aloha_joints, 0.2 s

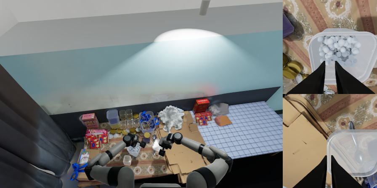R joints -50 47 -68 -108 -36 -11 -73, 386 -95 136, -2 0 -100, 44 90 -1, 7. L joints -31 51 -51 -111 -37 18 -77, 427 166 98, 0 1 -100, -90 43 0, 18. Camera -80 65 1283, 68 3 -73, 1 -100 -3
[-0.548, 0.895, -0.885, -1.930, -0.647, 0.312, -1.339, 0.20, -0.872, 0.826, -1.181, -1.886, -0.625, -0.197, -1.280, 0.08]

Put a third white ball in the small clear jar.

[-0.533, 0.874, -0.888, -1.897, -0.667, 0.296, -1.321, 0.23, -0.872, 0.826, -1.181, -1.886, -0.625, -0.197, -1.280, 0.00]
